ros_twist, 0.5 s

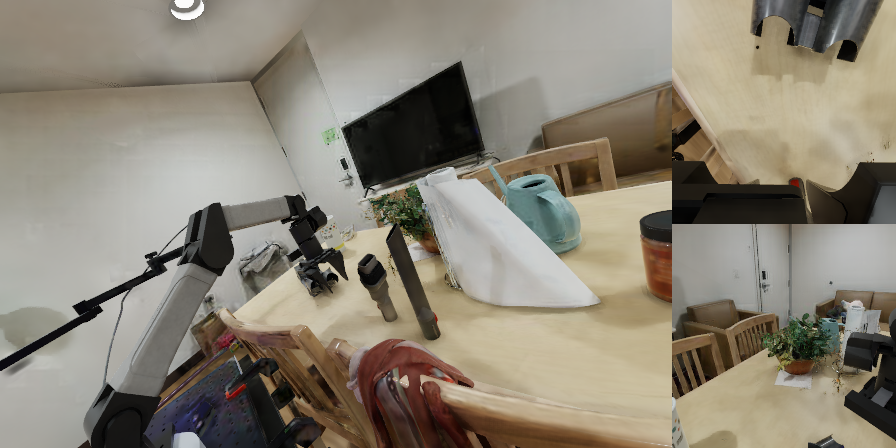R 463 126 97, 3 -11 -99, 100 3 3, 56. Camera 215 -459 394, 47 86 -22, 76 -52 -40

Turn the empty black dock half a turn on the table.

twist: {linear: {x: -0.001, y: 0.119, z: -0.013}, angular: {x: 0.47, y: 0.02, z: -0.16}}
gripper: {position: 0.056}
